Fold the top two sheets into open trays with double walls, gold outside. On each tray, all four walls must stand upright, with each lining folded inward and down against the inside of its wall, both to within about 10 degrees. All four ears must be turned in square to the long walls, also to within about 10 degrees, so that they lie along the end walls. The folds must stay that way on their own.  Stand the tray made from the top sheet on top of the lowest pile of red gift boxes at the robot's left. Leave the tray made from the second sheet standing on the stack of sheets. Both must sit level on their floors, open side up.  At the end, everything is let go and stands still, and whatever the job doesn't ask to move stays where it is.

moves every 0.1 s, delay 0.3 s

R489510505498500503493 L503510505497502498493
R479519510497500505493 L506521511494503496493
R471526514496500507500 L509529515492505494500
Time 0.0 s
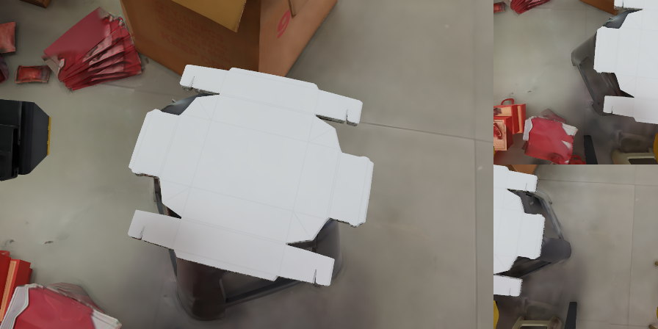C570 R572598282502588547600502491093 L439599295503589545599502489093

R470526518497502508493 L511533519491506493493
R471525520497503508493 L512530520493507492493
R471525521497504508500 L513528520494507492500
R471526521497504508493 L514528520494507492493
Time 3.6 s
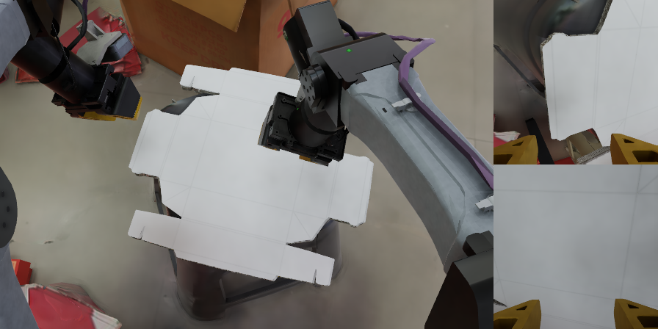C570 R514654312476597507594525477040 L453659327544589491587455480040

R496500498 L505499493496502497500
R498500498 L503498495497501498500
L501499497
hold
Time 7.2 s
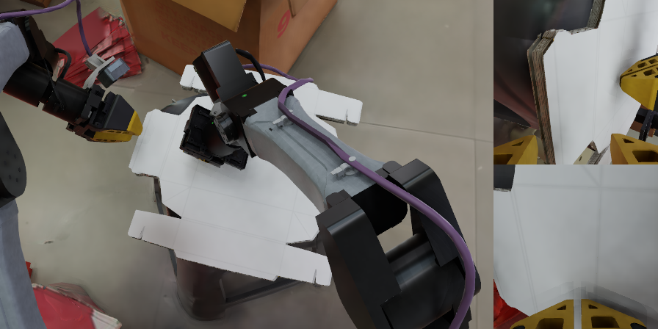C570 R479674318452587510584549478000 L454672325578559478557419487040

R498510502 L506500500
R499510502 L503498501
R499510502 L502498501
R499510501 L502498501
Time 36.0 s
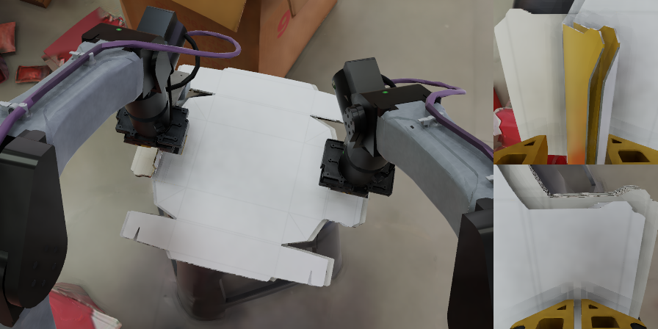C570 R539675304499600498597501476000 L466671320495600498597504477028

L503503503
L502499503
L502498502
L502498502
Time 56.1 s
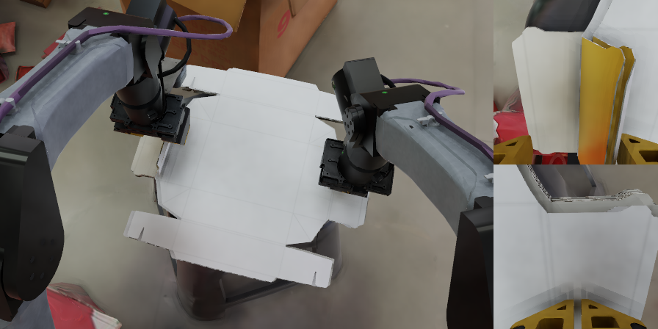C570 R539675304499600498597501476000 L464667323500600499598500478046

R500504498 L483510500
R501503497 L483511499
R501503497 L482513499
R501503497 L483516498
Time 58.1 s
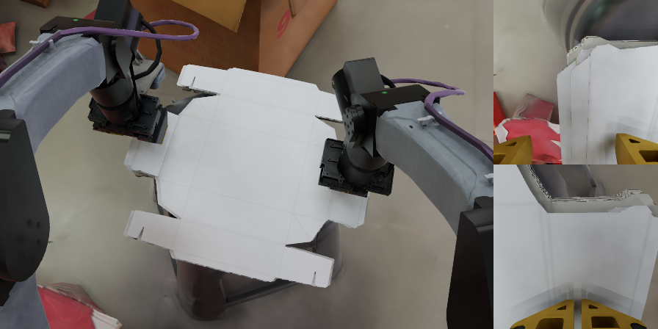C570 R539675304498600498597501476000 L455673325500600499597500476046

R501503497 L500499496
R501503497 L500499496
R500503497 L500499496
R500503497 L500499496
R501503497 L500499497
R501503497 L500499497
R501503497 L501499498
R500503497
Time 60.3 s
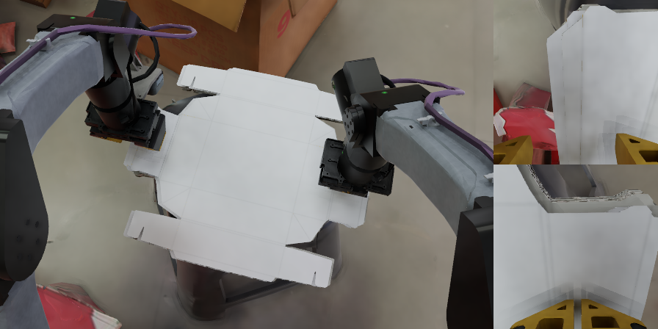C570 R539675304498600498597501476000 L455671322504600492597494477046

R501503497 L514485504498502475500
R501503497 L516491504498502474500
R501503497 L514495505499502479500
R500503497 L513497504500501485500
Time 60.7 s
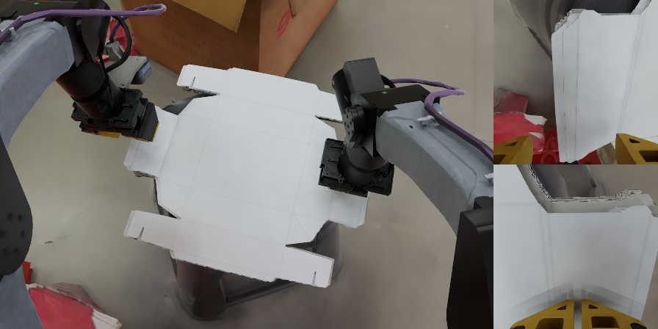C570 R539675304498600498597501476000 L455666322523597490595475479046

R501503497 L511494505501501490500
R501503497 L510493506502501493500
R501503497 L507494506502501494500
R500503497 L506494507502501495500
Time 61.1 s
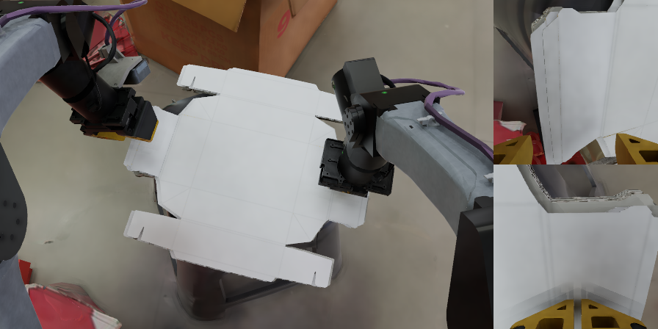C570 R539675304498600498597501476000 L457666322536593487591462480046

R501503497 L506494507502501495500
R501503497 L506494507502501496500
R501503497 L505495506502501496500
R500503497 L503497504
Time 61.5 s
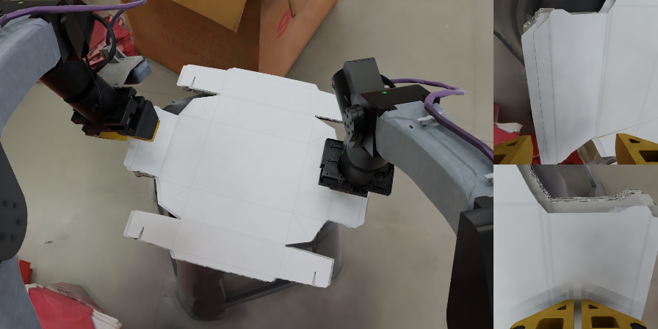C570 R539675304498600498597501476000 L458666322537592487590461480046

R500503497 L502499502
R501503497
R501503497
R501503497
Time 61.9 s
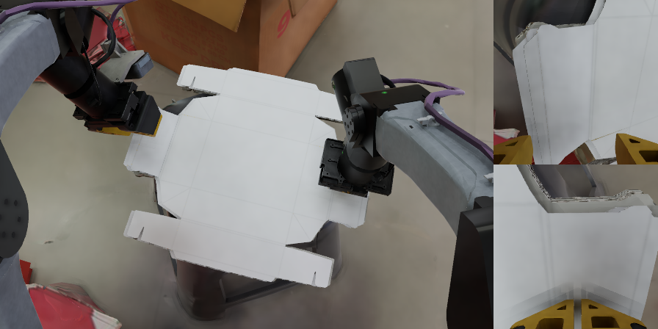C570 R539675304498600498597501476000 L459665323540591488588458478046

R500503497
R500503497 L499502500
R501503497 L499504500
R501503497 L499507500
R501503497 L499509500
R500503497 L499512500
R501503497 L499514500
R501503497 L499516501
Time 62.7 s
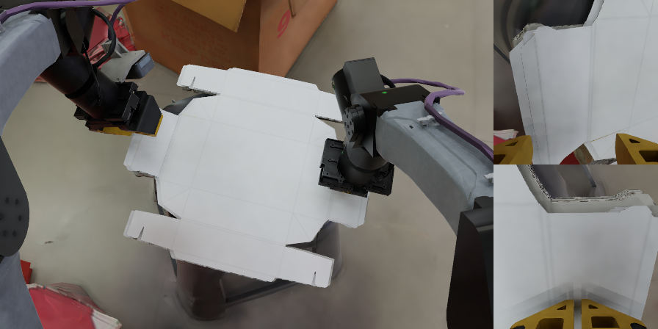C570 R539675304498600498597501476000 L459665323541591487588458479046

R501503497 L499517501
R500503497 L498516501
R500503497 L498516501
R501503497 L498516502
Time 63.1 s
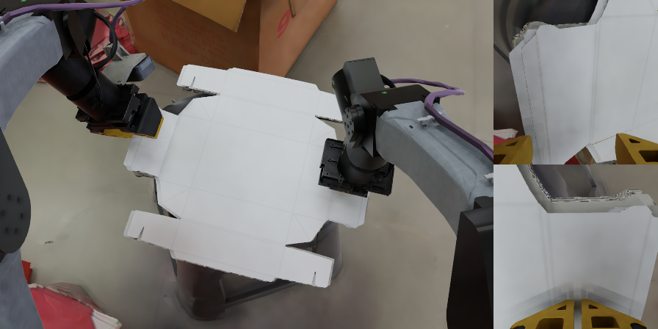C570 R539675304498600498597501476000 L459667323541590486588457479046

R501503497 L498514502
R501503497 L498515502
R500503497 L498514502
R500503497 L498514502
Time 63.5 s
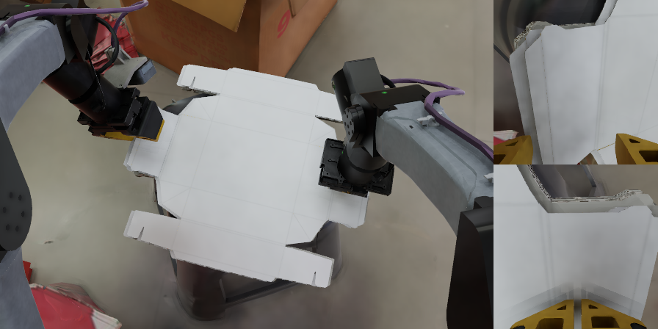C570 R539675304498600498597501476000 L459669323541590486588457479046

R501503497 L498514501
R501503497 L499513501
R501503497 L499511501
R501503497 L499510501
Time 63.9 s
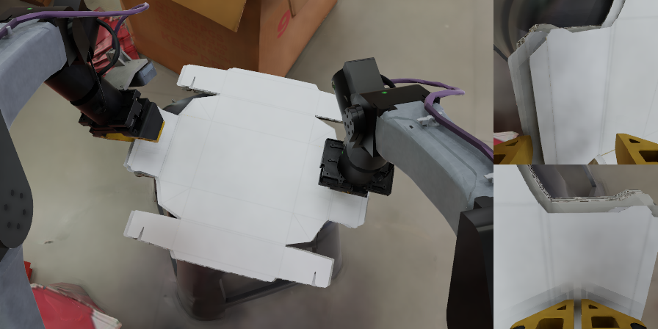C570 R539675304498600498597501476000 L459671323541590486588457479046

R501503497 L499510501
R500503497 L499509501
R500503497 L499508501
R501503497 L499505501
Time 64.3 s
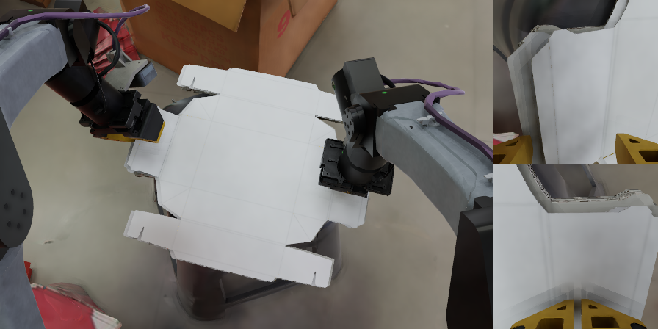C570 R539675304498600498597501476000 L459672323541590487588457479046

R501503497 L499502501
R501503497
R500503497
R501503497
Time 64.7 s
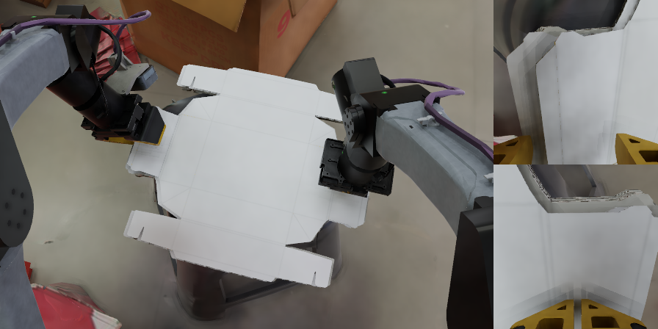C570 R539675304498600498597501476000 L459673323541591487588458479046

R501499497
R501495497
R500491497
R500487499
R500482499
R500476499
R495468500 L501500499
R490461502 L502500499
R477465506502500504500 L503500499
R463472507503501508500 L504500499
R461478505503501510500 L505500498
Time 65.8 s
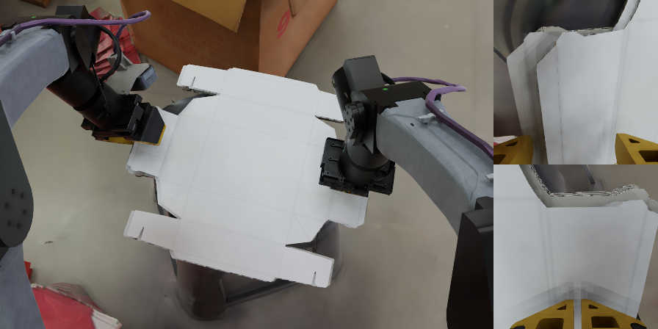C570 R539672304499600497597500476000 L459673323541590487588457479046

R456482506502502512500 L505500498
R454484510503502514500 L505500498
R455486512504502514500 L505500498
R452488514504502515500 L505499498
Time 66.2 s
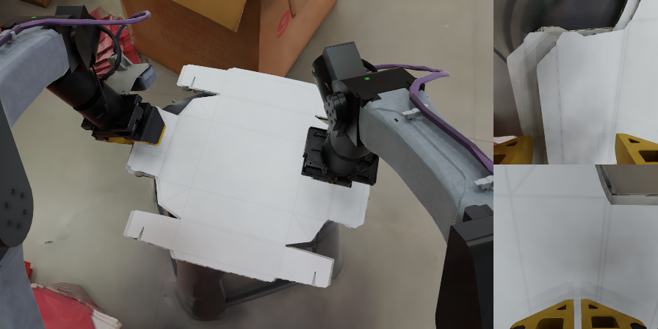C570 R529669306493600499597506478000 L459673323541591488588458479045

R450488515504502515500 L505499498
R452487517505502515500 L505499498
R449486517505502516500 L504497499
R448485518506502516500 L503495499
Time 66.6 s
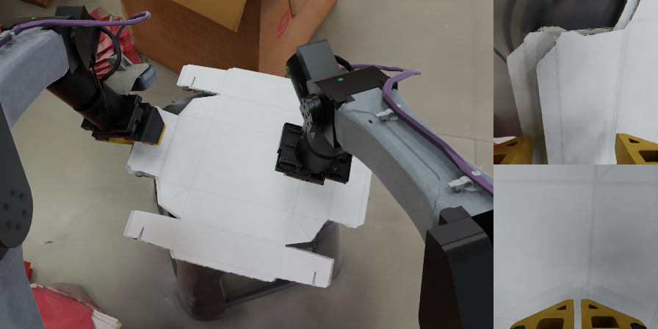C570 R517669308483599500596516477000 L459673323541591488588458478045

R450485518505502516500 L503494499
R448485518506502516500 L502493500499499497500
R447484518506502517500 L501491500498499493500
R450484518506502516500 L501491500498499491500
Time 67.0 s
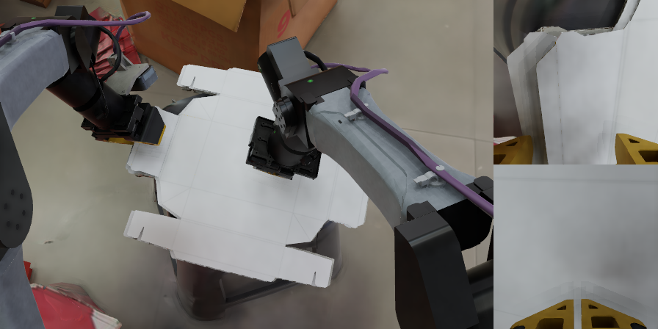C570 R505670311473596503594527477000 L459673323541591488588458478045

R452483518505501516500 L502490500497500490500
R457482517505501515500 L502490500497501490500
R462482516505501514500 L502490499496501491500
R466482514505501512500 L502489498497501492500
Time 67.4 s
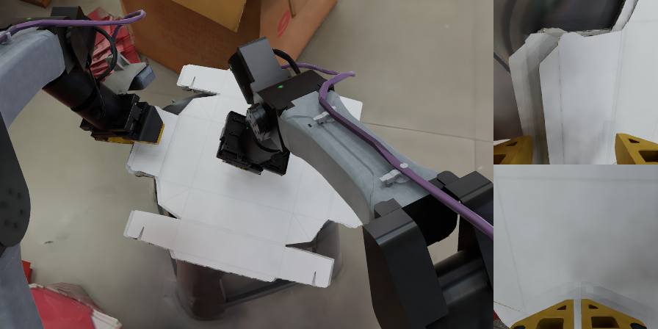C570 R493670314463593506590537477000 L459673324546588489586453480045

R469481513505500511500 L502489498497501493500
R472481512504500510500 L503489497497501494500
R477481511504500509500 L503490497496501494500
R481482509503500508500 L503488497495501490500
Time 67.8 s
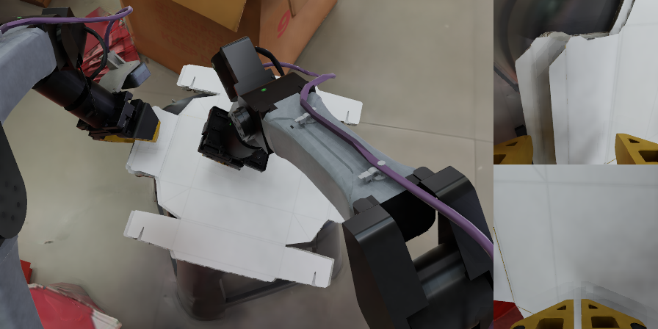C570 R486671316457590508587544477000 L458673324551585488583448480045

R484482508503500507500 L502487497494501486500
R486483507503499506500 L502485497494501483500
R486483507503499506500 L502483495493501481500
R487483507503499506500 L505481494493502480495
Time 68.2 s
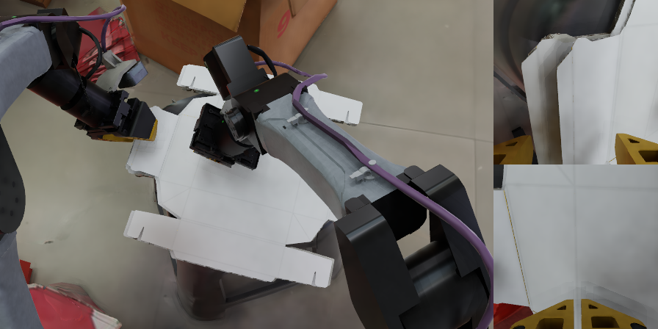C570 R483670317454588509585547476000 L457673325555582487580443480045

R486482507504499506500 L507481493493502479495
R488484506503499505500 L508481492492502478500
R492489503502499503500 L508480492492501478500
R496493502 L507479493493500483500
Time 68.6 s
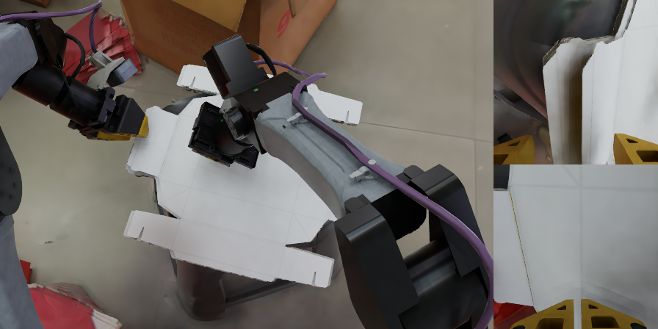C570 R482669318452587510584549477000 L455673326566573485571432482041

R500496501 L508478493494500487500
R501498500 L509478494495500491500
R501498500 L509480496496500493500
R501498500 L508483495495500494500
